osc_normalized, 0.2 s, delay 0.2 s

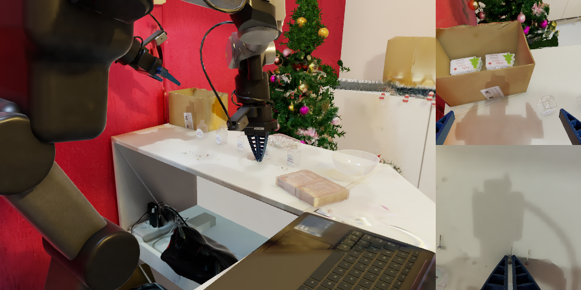R 445 -156 15, 2 -14 -99, -12 98 -14, 4. L 441 214 184, 81 -13 -58, -16 -99 0, 101. Camera -386 -770 383, 70 65 -31, 68 -73 0

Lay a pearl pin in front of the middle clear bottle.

[0.000, 0.000, 0.000, 0.000, 0.000, 0.000, 0.63, 0.000, 0.000, 0.000, 0.000, 0.000, 0.000, -1.00]
